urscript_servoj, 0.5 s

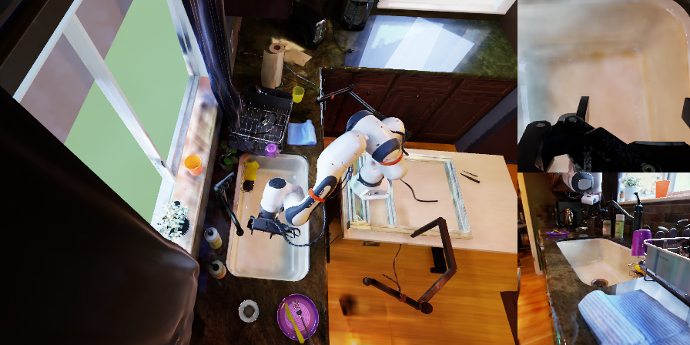R joints 29 19 6 -117 30 155 100, 544 396 109, 13 40 -91, 99 -7 11, 88. Camera 518 752 1428, 5 -46 -89, -99 -11 0
servoj([0.5023, 0.3387, 0.0991, -2.0504, 0.5262, 2.6970, 1.7518])
rq_move(2)

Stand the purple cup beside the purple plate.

servoj([0.7195, 0.1923, -0.1714, -2.1046, -0.3286, 2.2917, 2.2331])
rq_move(0)
